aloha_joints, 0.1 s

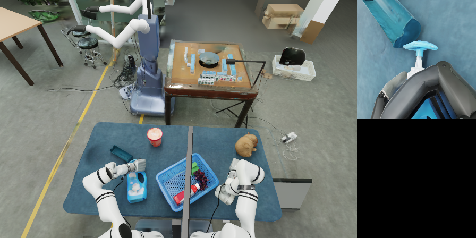R joints 77 -71 -13 -117 19 90 -23, 411 -347 153, 21 9 -97, 85 -50 14, 65, tips 0 81 136, -11 135 157, -15 76 85, -31 80 76, -49 80 72. L joints -62 -80 17 -58 109 33 19, 469 307 28, 20 55 -81, 27 -83 -49, 32, tips 3 93 120, 21 124 141, 24 82 98, 35 81 74, 51 81 66. Camera -63 19 1266, 62 -1 -79, 1 -100 3
[-1.088, -1.393, 0.292, -1.005, 1.909, 0.568, 0.325, 0.33, 0.003, 0.093, 0.120, 0.021, 0.124, 0.141, 0.024, 0.082, 0.098, 0.035, 0.081, 0.074, 0.051, 0.081, 0.066, 1.348, -1.246, -0.220, -2.048, 0.332, 1.575, -0.406, 0.63, 0.000, 0.081, 0.136, -0.011, 0.135, 0.157, -0.015, 0.076, 0.085, -0.031, 0.080, 0.076, -0.049, 0.080, 0.072]

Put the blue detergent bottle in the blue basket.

[-1.088, -1.393, 0.292, -1.005, 1.909, 0.568, 0.325, 0.00, 0.003, 0.093, 0.120, 0.021, 0.124, 0.141, 0.024, 0.082, 0.098, 0.035, 0.081, 0.074, 0.051, 0.081, 0.066, 1.348, -1.246, -0.220, -2.048, 0.332, 1.575, -0.406, 0.70, 0.000, 0.081, 0.136, -0.011, 0.135, 0.157, -0.015, 0.076, 0.085, -0.031, 0.080, 0.076, -0.049, 0.080, 0.072]
